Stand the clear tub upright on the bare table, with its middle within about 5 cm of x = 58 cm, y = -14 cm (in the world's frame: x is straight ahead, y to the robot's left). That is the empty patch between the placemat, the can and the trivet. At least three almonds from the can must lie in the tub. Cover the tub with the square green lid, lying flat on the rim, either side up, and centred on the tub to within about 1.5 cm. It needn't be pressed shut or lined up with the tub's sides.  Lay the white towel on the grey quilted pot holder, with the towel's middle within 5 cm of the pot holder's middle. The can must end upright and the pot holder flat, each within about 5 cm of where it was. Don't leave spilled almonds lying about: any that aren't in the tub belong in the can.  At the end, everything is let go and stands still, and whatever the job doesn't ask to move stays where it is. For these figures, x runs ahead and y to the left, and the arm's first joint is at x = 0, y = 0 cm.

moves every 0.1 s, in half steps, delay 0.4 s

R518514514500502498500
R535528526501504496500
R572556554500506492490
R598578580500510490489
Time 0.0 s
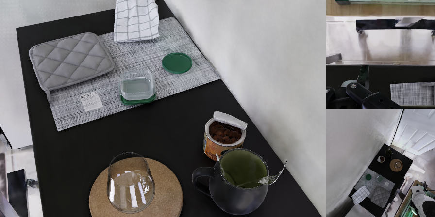C547 R414578367476596488466503594085e315496353

R620598599500512490484
R631608607500514492492
R638612611500516492485
R644610612500516492492
R648608613500518492487
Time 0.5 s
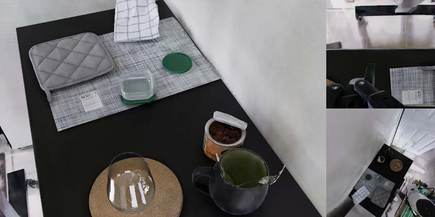C547 R426587375484598490469504595074e325492356

R651608616500518492493
R653610616500518490487
R653612616500516490492
R648610611500516490484
R646606602498514489490
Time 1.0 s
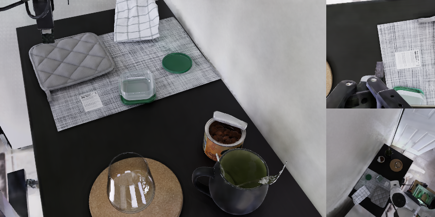C547 R450607393492599491477507597051e354487365

R624586583498512491493
R603568566498508491500
R571540541497506493500
R546518524497504495500
R529502510
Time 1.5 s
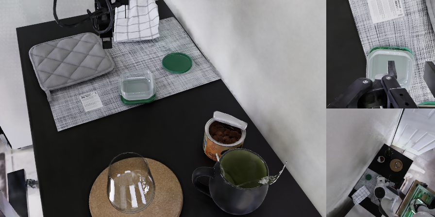C547 R473626412498600494486506599033e382492376

R519496506
R514494503
R512496502
R510498502
R506500501
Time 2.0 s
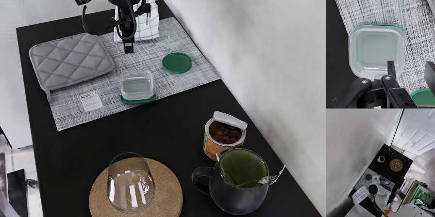C547 R480631417499600494487506599034e393498380

hold
hold
hold
hold
hold
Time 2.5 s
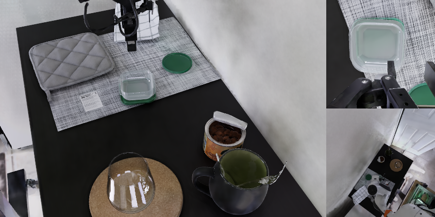C547 R482630418501600493488507599034e393498380

hold
hold
hold
R498518500
R500538500
R502572500
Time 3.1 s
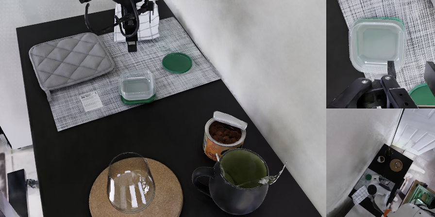C547 R482631418501600492488508599034e394498381

R505598503
R509602504
R511598504
R514576503
R516556503503500495500
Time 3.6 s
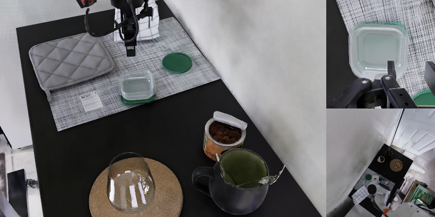C547 R481637417499600491488509599034e397500382

R516538503503500495500
R516528503503500495500
R514518501501500494500
R514510501501500494500
R512506501502502492500
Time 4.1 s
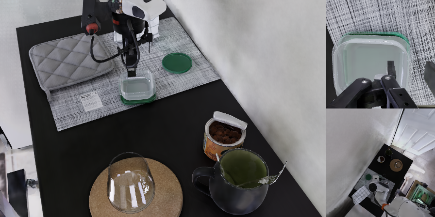C547 R481652417498600491488508599034e404507384

R512504502504502493500
R510504502503500495500
R508504500503500495500
R506504499503500496466
R502504498501500496465
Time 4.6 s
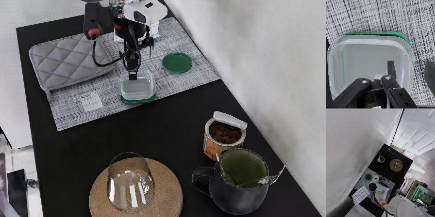C547 R481653418498600491488508599034e405508385

R498502500500500498468
R496500499500500500477
R494498499500500500486
R494498499500500500492
R494498499500500500492
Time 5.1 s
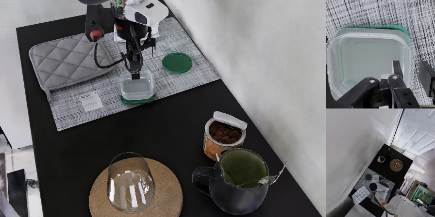C547 R483654418501600492489508599014e406508385

R494498499500500500492
R494498499
R494498499
R496498499
R496498497
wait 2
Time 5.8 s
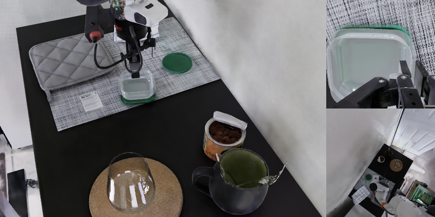C547 R483654418501600493488508599008e406508386

hold
hold
hold
hold
hold
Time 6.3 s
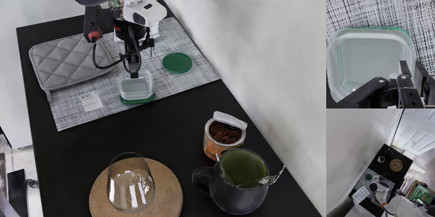C547 R482654417501600492489508599008e405508385

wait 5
R502470500
R500444500
R518428463500490502492
R532420425499482504492
R555448375499468504492
R572480341501460504492
R569526347501460506492
R564558368501462506492
R550576427501470504492
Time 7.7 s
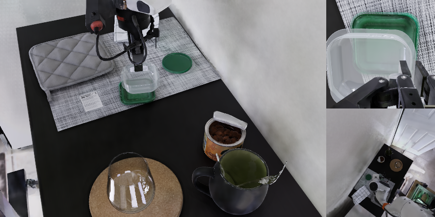C547 R488643410503600492483508598008e403505381

R541584472504478501492
R530576502502484500492
R526562512502488500492
R524540511502492498492
R525524509502492498492
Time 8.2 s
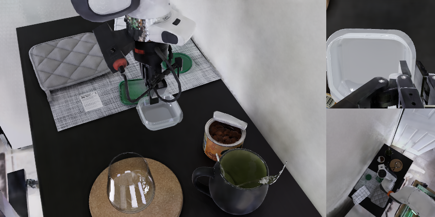C547 R496648385502600492466508594008e406506373

R523516509502494498492
R521512508502494498492
R521512508502494498492
R519514508502494500492
R517514508502494500523
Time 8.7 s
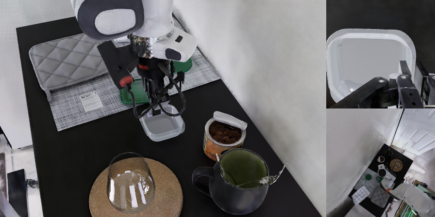C547 R496654385502600492464508593008e411510373

R511512506502496500523
R507508506502498500522
R503504505502500500514
R499498504502500500505
R497496504
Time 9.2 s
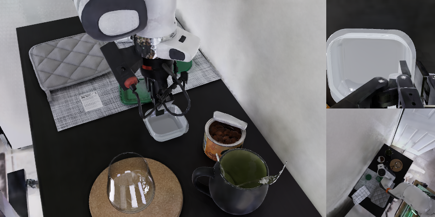C547 R499655386503600492462508592017e412511373

R496496501
R496496501
R496496499
R496496499
R496496499
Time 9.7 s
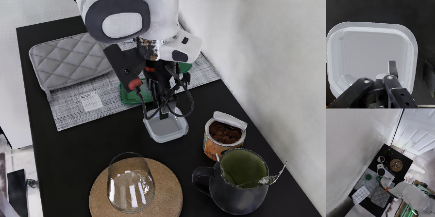C547 R499656386503600493461508592030e413513373

R496496497
R496496497
R496496497
R496496499
R496496499
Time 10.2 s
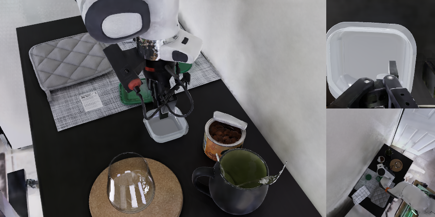C547 R499656386502600493461507592030e413513373

R496498501
R494498499
R494500499
R494500499
hold
hold
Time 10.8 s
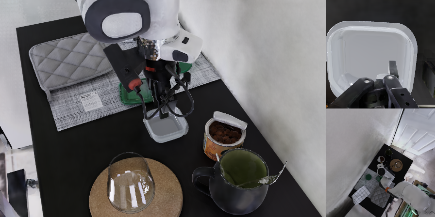C547 R499656386503600493461507592030e413512373

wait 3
R502478500
R502454500
R507412495500496500500
R508378489500492502500
R536372465502474502500
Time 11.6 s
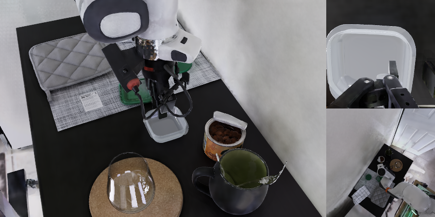C547 R499655386503600493461507592030e411511372

R565380444505456503500
R600424421507438504500
R626468406509426506500
R636504408509424506500
R642528417509426506500
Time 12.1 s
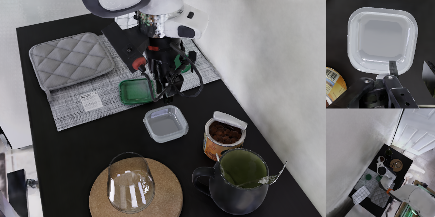C547 R504636383505600495451507587030e407506369

R624538442509440506500
R604536463509454504500
R575530485507472504500
R549520500504484503500
R531514507502492502500
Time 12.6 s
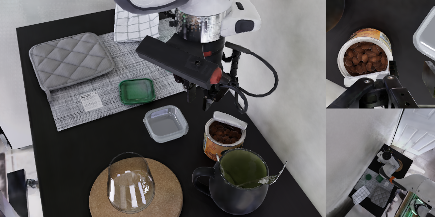C547 R523629365505600501418503557030e411511360

R521510508
R518510504
R516512501
R516512499
R515508499
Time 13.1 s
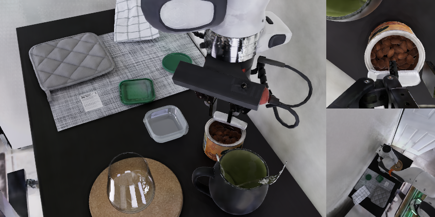C547 R530632363504600504411502546030e418519356

R510504500
R506498499
R502496500
R498494498
R496496497
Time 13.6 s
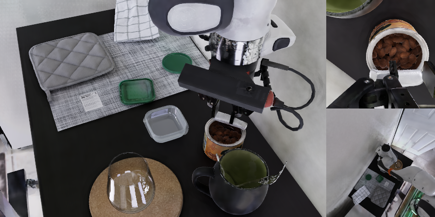C547 R532634363503600505411500546030e420521356

R495498495
R495498495
R495498495
R495498495
R495498495
R495498495
R495498497
R494498499
R496498499
R496498501
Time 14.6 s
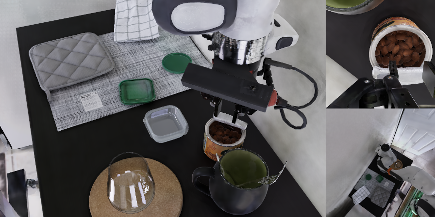C547 R533633363503600504411501546030e420522356

R500520502500496502500
R504542503500492502500
R505568503500490500500
R512590502502492500500
R516590501502494498500
R522580503501496494500
R528564502502496492500
R530554504502496492500
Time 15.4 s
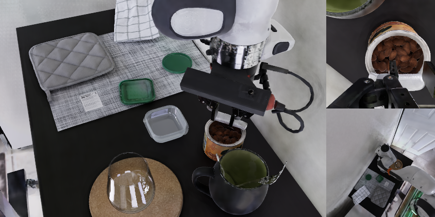C547 R530639363500600503410499543030e421523356

R528560504501498494500
R526566503501498494500
R526566503501498494500
R526566503503498495500
R526566503503498495500
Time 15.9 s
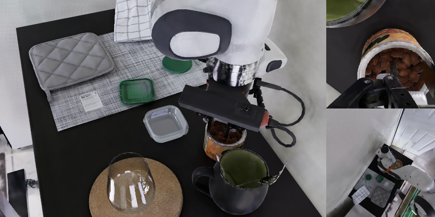C547 R530645363500600503409498542030e423526356

R526566503503498495500
R526566503503498495500
R526566503503498495500
R526566503503498495469
R526566503503498495469
R524566503503498495472e525548497
R524566503503498495481
R522566503503498495490
R522566501
R522566501
R522566501
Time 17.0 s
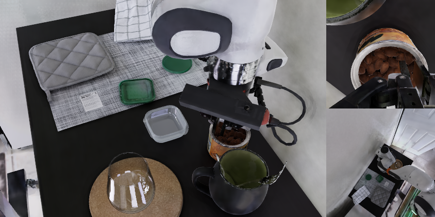C547 R530645363500600503409499542001e423526356

R522566501
R522566501
R522566501
R522566501
R522566501
R522566501
R522566501
R522566501
R522566501
R522566501
R522566501
R524546501
R524526501
R526492501
R526460501
R526444501
R522434503
R515452505
R511472506
R509492508
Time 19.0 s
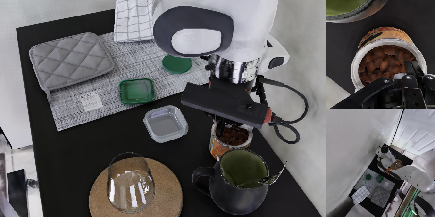C547 R532641363502600503409500542000e423525356

R508504510
R508506510
R508506510
R508506510
R508506510
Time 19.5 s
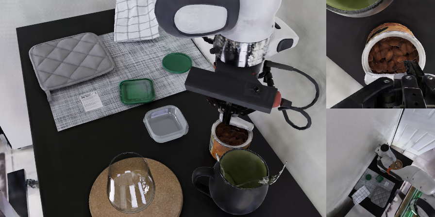C547 R533635362502600502409501542000e421523357

R509504508
R509504504
R506502501
R504500499
hold
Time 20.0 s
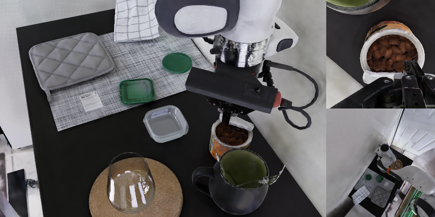C547 R533635363502600503409501541000e421523356

hold
hold
R495490497500500500531
R491480494500500500531
R491480492500500500528
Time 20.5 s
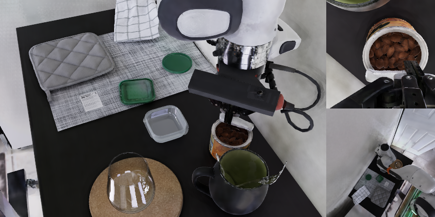C547 R534635363502600505409500541000e422524356

R489482494498500500520
R489484496498500502511
R488488498
R490488500
R490488498
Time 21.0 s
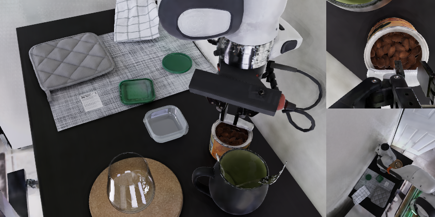C547 R535634362503600505409500541027e422524356

R492490498
R492492498
R492498498
R492502500
R492504500
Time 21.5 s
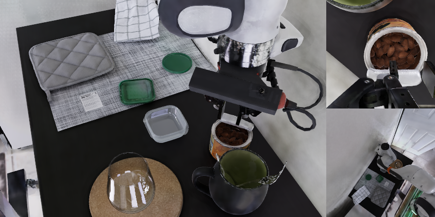C547 R534633362502600505409500541030e421523356

R494504499
hold
hold
R505500497
R505500497
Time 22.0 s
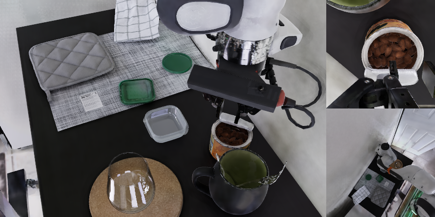C547 R533633363501600505409499541030e421523356

R505500497
R505500497
R505502497
R504502499
R504502499
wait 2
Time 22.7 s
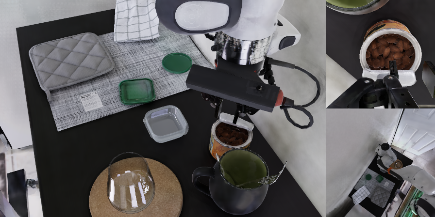C547 R533633362501600504409499541030e421522356

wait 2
R512520502507500495500
R524540503516500493500
R524568503516500493500
R522590505517500495500
R517586508515498497500
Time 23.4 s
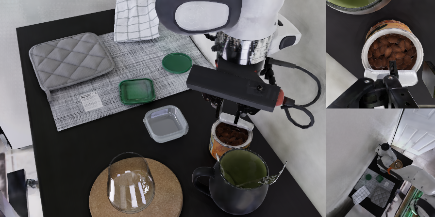C547 R533633362503600504409501541030e421523356

R516572512515498499500
R516554513513496499500
R518540514511496498500
R520532512511496498500
R520528512511496498500
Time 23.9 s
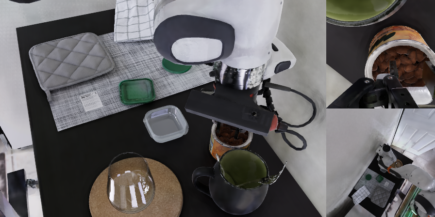C547 R535646361505600507410502543030e424528354

R520520510511496498500
R520514510511498498500
R518512510511498498500
R518510510511498498500
R518510510511498498500
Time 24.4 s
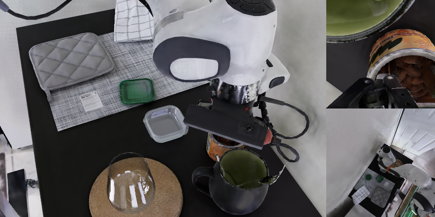C547 R534652361505600508409501542030e425531354

R518510510511498498500
R516510510509498498469
R511510506506498499469
R505508505502498500472
R497510505502498502481
R492510507500498502487
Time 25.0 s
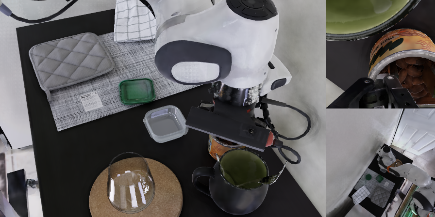C547 R536652362506599511409501542028e426533353

R491510504499500504487
R489510504499500504487
R489510504
R489510504
R489510504
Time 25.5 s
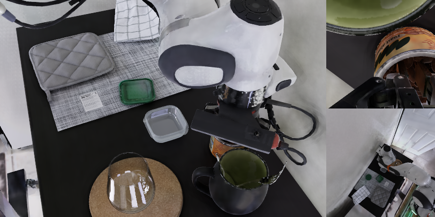C547 R538652362507599513409502541013e426533352

R489510504
R489510504
R489510504
R489510504
R489510504
R489510504
R489510504
R489490502
R491470502
R493436503
R494404501
R490394498
R487392495
R481418494
R479442494
R479460494
R478468495
R477470495
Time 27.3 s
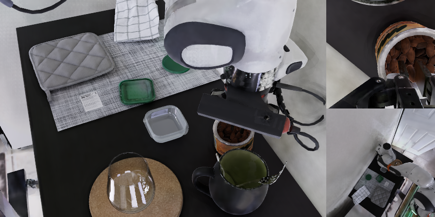C547 R540640363507599513409501541012e425531353

R477470495
R479472494
R482480496
R484490497
R488500498
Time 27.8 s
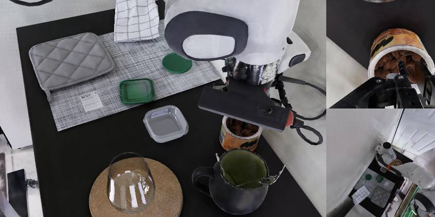C547 R540638363507599513409501541012e424529353

R494504499
R500506498
R504504499
R507502497
R507502497
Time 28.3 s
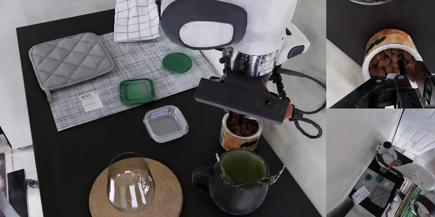C547 R537635363505599513409500541012e422526353

R507500497
R506500499
R508500500
R508500500
R508500500
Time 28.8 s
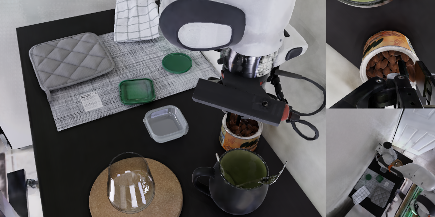C547 R537635363505599512409499542012e422526353

R506500501
R506502501
R504502501
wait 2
R486504507
R468504514
R435506525
R403506535
R367502548
R343498555
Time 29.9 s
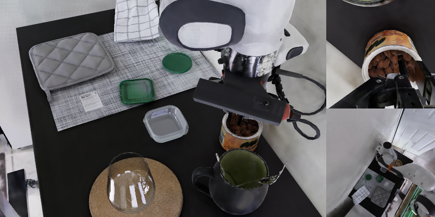C547 R537636363506599512409500541012e421524353

R335508555
R336520551
R365544539
R396562527
R431562518
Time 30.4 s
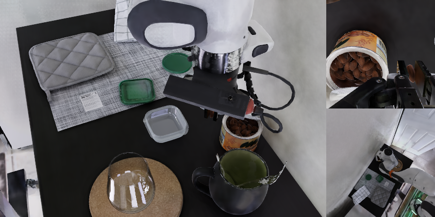C547 R522639371506599512409501542012e416516355

R457556509
R476536505
R487522503
R491510504
R491506504
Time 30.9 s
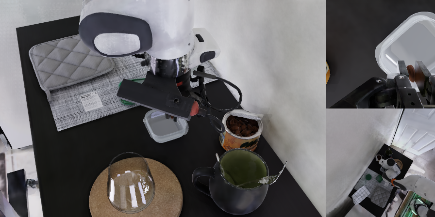C547 R505649376506599512409500542012e411511357

R493504505
R493502505
R495500503
hold
hold
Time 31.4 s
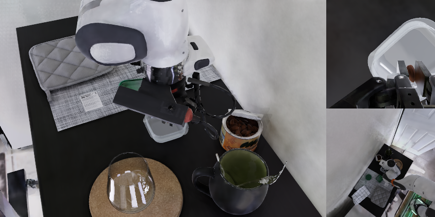C547 R504652376506599512409500542012e412512357

hold
hold
R500498500500500500519
R500498500500500500519
R498498498500500500519
